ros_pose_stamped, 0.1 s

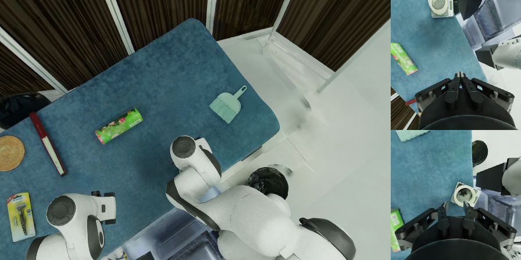R 298 -173 142, -2 0 -100, -100 1 2, 42. L 286 161 254, 0 0 -100, -92 39 0, 1. Camera 133 -114 1313, 23 -13 -97, -49 -87 0
right_pose: {position: {x: 0.2978, y: -0.1729, z: 0.1418}, orientation: {x: 0.703, y: -0.711, z: -0.004, w: 0.006}}
right_gripper: {position: 0.0421}
left_pose: {position: {x: 0.2855, y: 0.1615, z: 0.2537}, orientation: {x: -0.553, y: 0.833, z: 0.001, w: 0.001}}
left_gripper: {position: 0.0012}

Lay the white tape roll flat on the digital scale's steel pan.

right_pose: {position: {x: 0.2993, y: -0.1714, z: 0.1417}, orientation: {x: 0.706, y: -0.708, z: -0.004, w: 0.002}}
left_pose: {position: {x: 0.2854, y: 0.1616, z: 0.2539}, orientation: {x: -0.553, y: 0.833, z: 0.001, w: 0.001}}
left_gripper: {position: 0.0001}
